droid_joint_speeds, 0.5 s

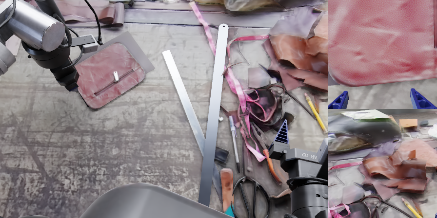R joints 11 -19 6 -135 -10 41 -82, 434 -215 200, 95 15 -29, 16 -99 0, 103. L joints -36 56 -24 -73 61 82 117, 399 393 33, 6 -5 -100, -61 -79 0, 62. Camera 129 1 861, 33 13 -94, 37 -93 0

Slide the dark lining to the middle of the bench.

[0.00, 0.00, 0.00, 0.00, 0.00, 0.00, 0.00, 0.00, 0.13, -0.07, 0.26, 0.17, 0.10, -0.51, 0.05, 0.78]
